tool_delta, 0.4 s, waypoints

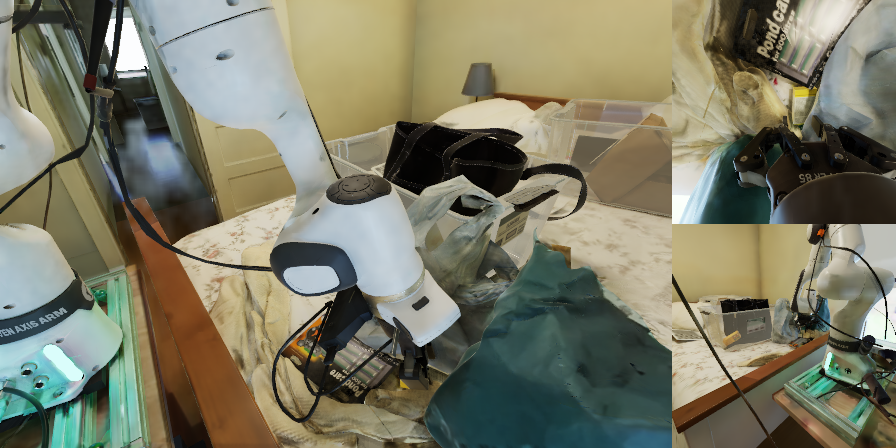R 129 471 339, 33 95 2, 28 -12 95, 47. Camera 534, -2 50 86, 100 4 0

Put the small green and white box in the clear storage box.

R495511545500500500501
